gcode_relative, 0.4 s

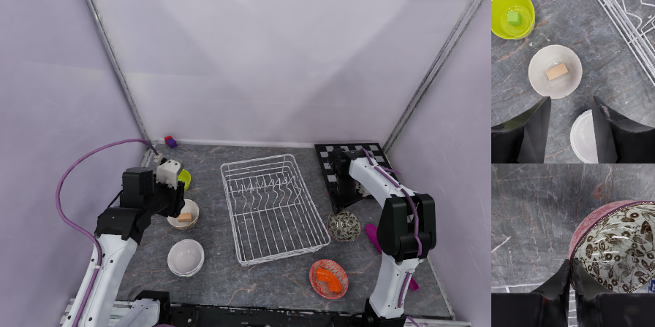R 353 -258 93, -4 -30 -95, -95 -28 12, 4. L 273 276 246, 76 -21 -62, -29 -96 -4, 40. Camera -120 47 885, 65 3 -76, 5 -100 0

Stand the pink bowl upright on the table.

T1 G91 G1 X-10.5 Y-1.6 Z-20.7 A-0.1 B2.4 C0.2 S0.0
T2 G91 G1 X-0.1 Y0.8 Z-0.4 A0.0 B0.1 C0.1 S39.5
